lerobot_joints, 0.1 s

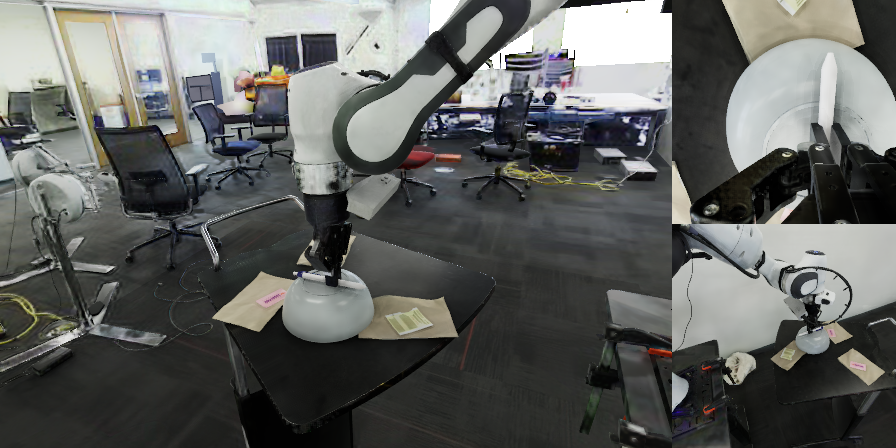R joints -23 36 28 -103 -23 132 14, 646 25 82, -3 -1 -100, -2 100 -1, 9. Camera 362 538 449, 43 -80 -41, -89 -45 -5
{"j1.pos": -22.9, "j2.pos": 35.6, "j3.pos": 27.9, "j4.pos": -103.1, "j5.pos": -23.1, "j6.pos": 132.2, "j7.pos": 14.3, "grip.pos": 11}

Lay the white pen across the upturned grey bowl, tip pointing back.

{"j1.pos": -22.6, "j2.pos": 36.0, "j3.pos": 27.5, "j4.pos": -102.4, "j5.pos": -22.7, "j6.pos": 133.4, "j7.pos": 14.7, "grip.pos": 0}
